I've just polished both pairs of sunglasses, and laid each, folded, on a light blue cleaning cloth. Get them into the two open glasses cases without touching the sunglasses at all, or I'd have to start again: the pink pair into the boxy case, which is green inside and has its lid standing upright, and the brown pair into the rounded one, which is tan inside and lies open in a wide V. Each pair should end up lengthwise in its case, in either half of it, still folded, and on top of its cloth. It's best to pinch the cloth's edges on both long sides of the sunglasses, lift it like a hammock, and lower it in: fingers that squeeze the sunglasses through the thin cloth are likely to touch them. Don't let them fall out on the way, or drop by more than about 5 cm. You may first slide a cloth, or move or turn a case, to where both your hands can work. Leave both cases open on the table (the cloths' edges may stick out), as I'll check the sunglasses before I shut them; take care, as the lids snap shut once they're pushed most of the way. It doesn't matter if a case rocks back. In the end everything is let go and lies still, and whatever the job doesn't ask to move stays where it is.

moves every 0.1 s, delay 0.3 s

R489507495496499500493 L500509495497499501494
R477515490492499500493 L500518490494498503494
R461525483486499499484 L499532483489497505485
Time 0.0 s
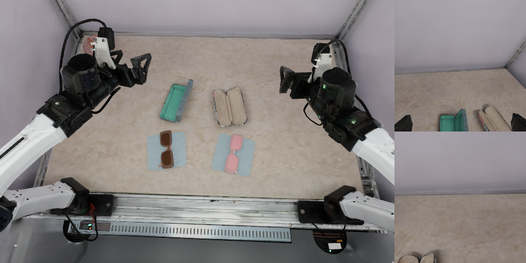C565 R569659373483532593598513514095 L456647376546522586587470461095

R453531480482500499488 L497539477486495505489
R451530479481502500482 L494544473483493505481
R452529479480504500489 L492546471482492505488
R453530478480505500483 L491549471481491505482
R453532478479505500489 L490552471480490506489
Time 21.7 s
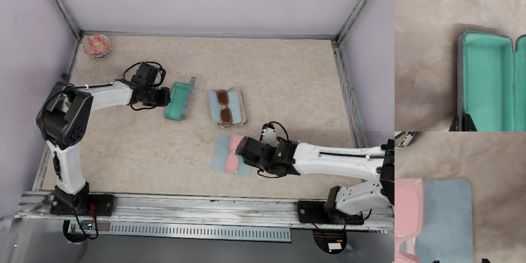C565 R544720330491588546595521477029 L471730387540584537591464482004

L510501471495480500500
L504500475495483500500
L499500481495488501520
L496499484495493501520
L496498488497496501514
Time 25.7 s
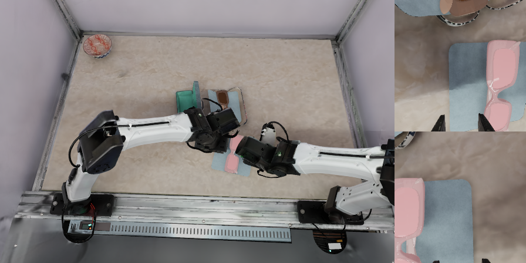C565 R544720330491588546595521477030 L514721337526595516595478476029

hold
R500508499 L499509500
R500515499499499500500 L499516499
R500521499 L498521499
R501519499 L496520498
R503519498 L493522497
R502516499 L493520497
R502516499 L492520496
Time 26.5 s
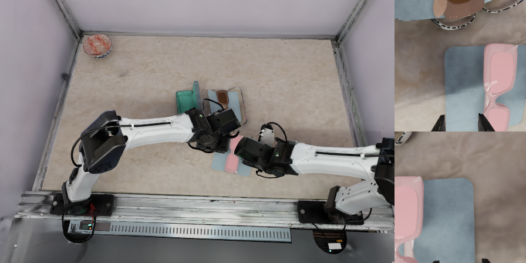C565 R544724330492589545595520478030 L516723337527595516594477476029

R502516498 L491520496
R502513498 L492518496
R502513498 L492518496
R503513498 L492518496
R504513498 L491517496
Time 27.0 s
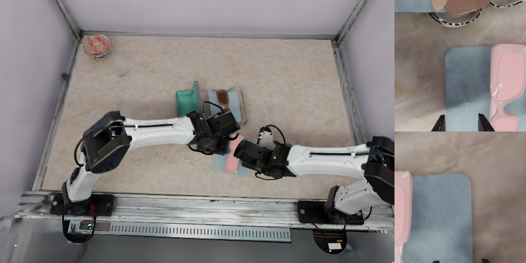C565 R543727330491589545595521478030 L516727337528595516594476476029

R504511498 L491515495499499503500
R504508498 L491513496499499503500
R504507498 L491511496499499503500
R505507498 L490511495499499503500
R505507498 L490511495499499503500
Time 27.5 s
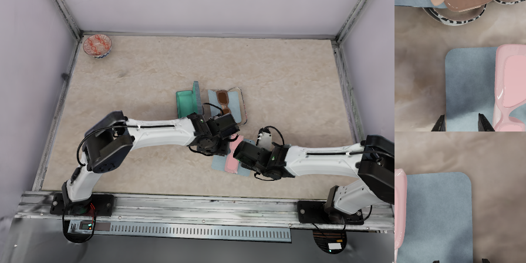C565 R543729330491589546595521478030 L516729337528594517594476476029

R505506498 L491509496499499503500
R502503499 L496504498
hold
hold
hold
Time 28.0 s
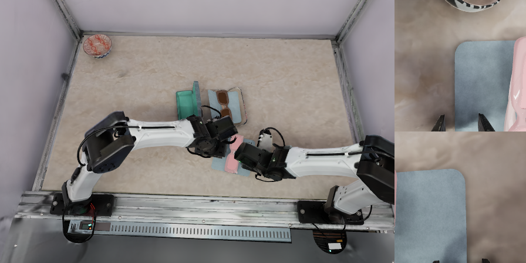C565 R544731330491589545595521478030 L514732336526595516595478476029

hold
hold
hold
R500501499499500500470 L499500500500500500471
R501501499499500500470 L499500500500500500471
R500500499499500500484 L500500500500500500484
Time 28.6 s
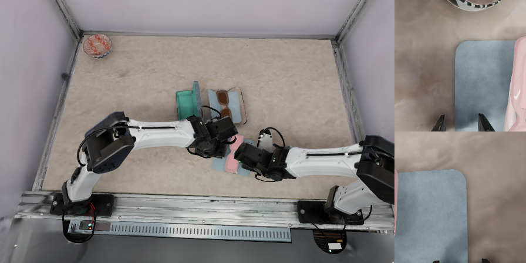C565 R544731330491589545595521478030 L514732336526595516595478477029

R501500499499500500492 L500499500500500500493
R501500499499500500492 L500499500500500500493
R501500499499500500492 L500499501500500500493
hold
hold
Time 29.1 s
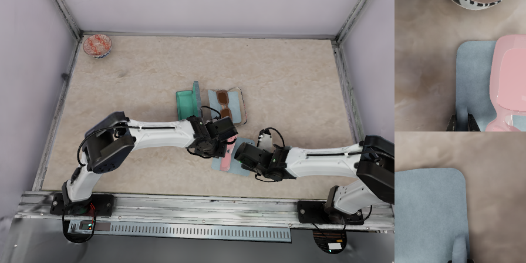C565 R544731330490589545595522478008 L514732336525595516595479477008

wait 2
R500497499 L501494500500500499493
R500494500 L502489500
R499490500500500502492 L503484500499500497493
R496485501501500503492 L504478500499500496493
R495481502503500505492 L506472499500500494493
R494478503504501505492 L509466498501500492493
R492477503505501506492 L510462498502499490493
R492476503506502506492 L512459499503499488493
R491475505507503506492 L512462499503498488493
R490473505508503506492 L511468500503498488493
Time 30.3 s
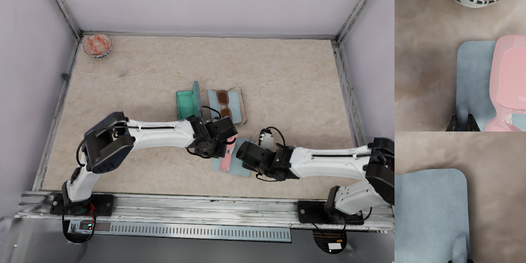C565 R543727329486588545594526479008 L514730336527595516595477477008

R492477506507503505492 L509475501502499490493
R492480506506502504492 L508479502502499492493
R493483507506502503492 L508480502502499493493
R493484507505502503492 L508480501502500493493
R493485507505502503492 L508480502502499493493
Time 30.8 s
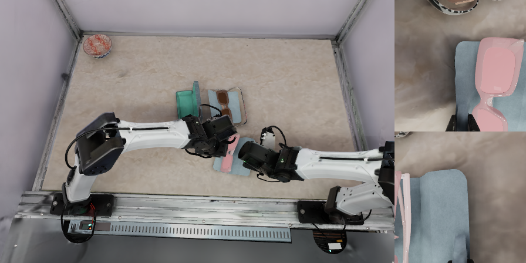C565 R542724329483586547593530479008 L516725334532593517593472478008

R492485507505502503492 L507480503502500493493
R493486506505502503492 L507481502501500494493
R495490505504502502492 L505487501501500495493
R499495503 L503495499
R501499502
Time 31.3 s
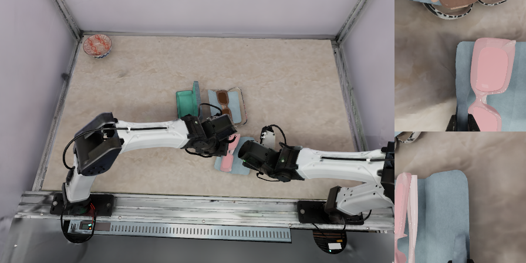C565 R541721330482585550592532479008 L517721335536591519592468478008

L499504499
L498504499
L498504499
L498503499
L499502499
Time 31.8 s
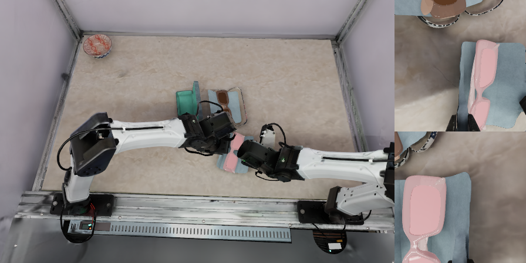C565 R541720331482584552592533478008 L518719335539590519591466478008

L499502499
L499502499
L499502499
L499502500
L499502500
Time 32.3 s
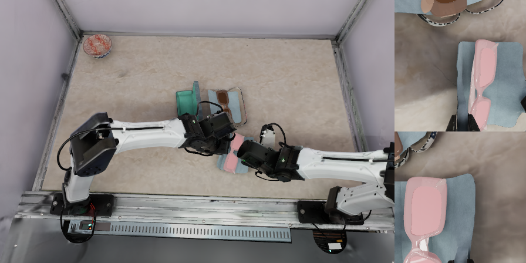C565 R541720331482584552592533478008 L518719335539590519591466478008

L499502500
L499502499
L499502499
hold
L499502500
